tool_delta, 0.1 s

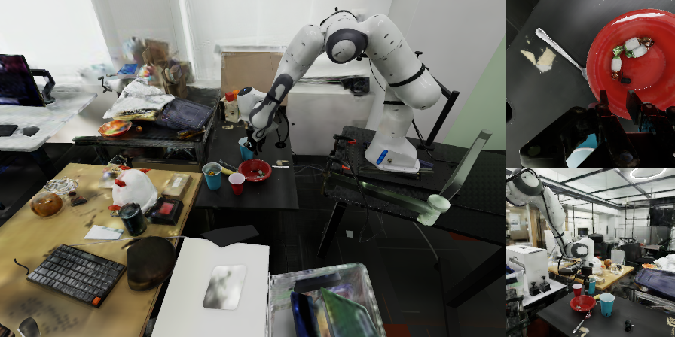R 26 785 1068, 18 98 6, -75 18 -64, 23. Camera 926, 0 64 76, 100 0 0

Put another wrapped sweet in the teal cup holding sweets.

R509499520504495504501
